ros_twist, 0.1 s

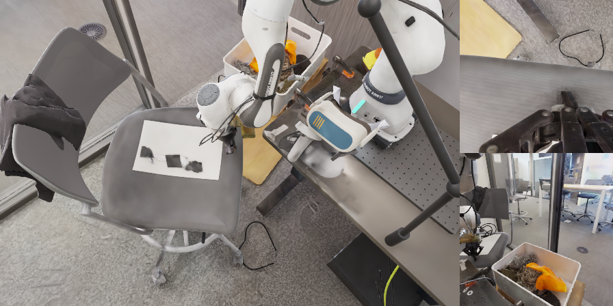R 425 -235 112, -19 12 -97, 58 81 -2, 0. Camera 817 200 1218, -30 -34 -89, -76 65 0

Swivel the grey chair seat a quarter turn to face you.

twist: {linear: {x: -0.024, y: -0.074, z: 0.002}, angular: {x: -0.01, y: -0.01, z: 0.34}}
gripper: {position: 0.000}
